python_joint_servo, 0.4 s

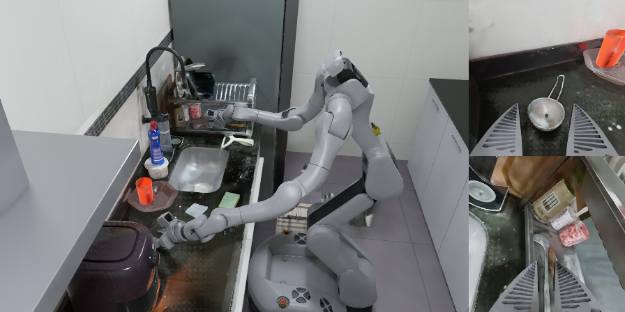R joints -33 -9 -2 -85 -42 -68 7, 637 -518 99, 53 -61 -59, -8 -72 69, 28. L joints 27 41 19 -57 -27 18 -31, 704 386 47, 74 -29 -61, -36 -93 0, 96. Camera 173 1565 1327, 13 -82 -56, -99 -15 0
right.servo_j([-0.576, -0.152, -0.028, -1.481, -0.727, -1.179, 0.122])
right.gripper.move(0.028)
left.servo_j([0.470, 0.710, 0.340, -0.994, -0.473, 0.320, -0.542])
left.gripper.move(0.096)

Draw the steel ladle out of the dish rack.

right.servo_j([-0.528, -0.147, 0.026, -1.366, -0.735, -1.087, 0.123])
right.gripper.move(0.030)
left.servo_j([0.827, 0.911, 0.104, -1.539, -0.662, 0.561, -0.408])
left.gripper.move(0.084)
